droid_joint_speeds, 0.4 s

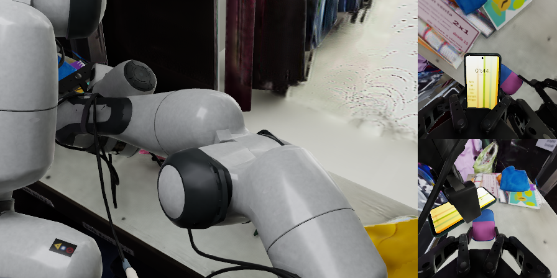R joints 46 72 17 -54 18 164 -46, 519 533 63, 17 68 -71, 97 -24 0, 56. L joints 7 28 31 -116 -19 138 25, 479 604 84, -1 2 -100, 41 -91 -2, 81. Camera -291 -157 898, 70 29 -65, 38 -92 0

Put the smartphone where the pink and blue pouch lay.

[0.05, 0.09, -0.06, 0.10, -0.01, 0.00, 0.09, 0.82, 0.00, 0.00, 0.01, 0.00, 0.00, -0.01, -0.07, 0.55]
